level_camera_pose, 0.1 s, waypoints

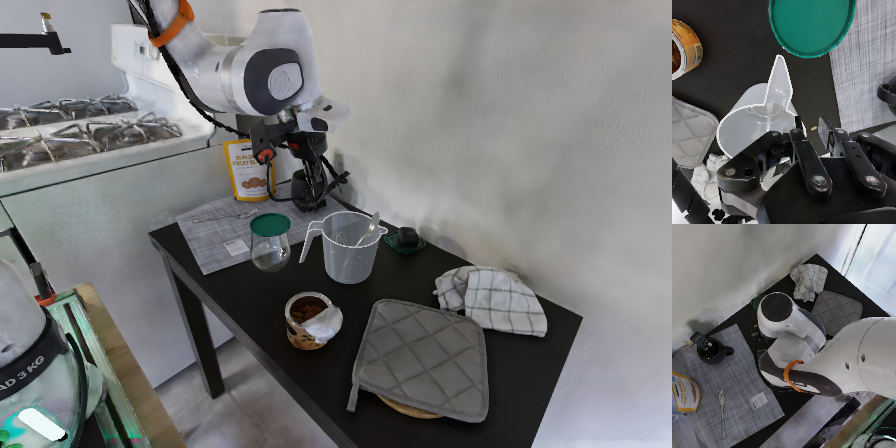R -25 343 626, 17 98 11, -24 -7 97, 26. Camera 507, 2 54 84, 100 -3 0
R494586407517598511476493597026

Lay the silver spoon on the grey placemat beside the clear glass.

R498583403522596514472492596026
